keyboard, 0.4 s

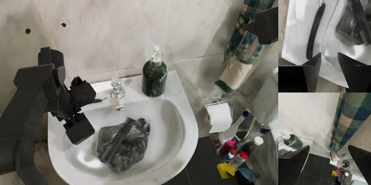R 289 315 403, -34 69 65, 89 1 46, 86. L -191 554 275, -1 98 17, 59 15 -79, 35. Camera 579, 0 84 55, 100 0 0

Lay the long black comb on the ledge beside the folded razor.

L> d15 f9 s14 k2 q4 l1 x2
